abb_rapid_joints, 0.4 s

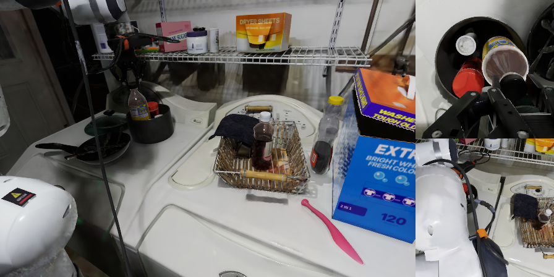R joints 17 13 13 -94 -5 107 -31, 553 292 224, -1 -4 -100, -89 45 -1, 34. Camera -18 -371 463, 74 45 -51, 49 -87 -6
MoveAbsJ [17.2,13.1,12.8,-94.3,-5.2,106.7,-30.5], vmax, fine, tool0;
g_MoveTo 33.7;

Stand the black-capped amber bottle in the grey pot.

MoveAbsJ [16.6,14.0,12.5,-97.0,-5.1,110.0,-30.8], vmax, fine, tool0;
g_MoveTo 0.2;
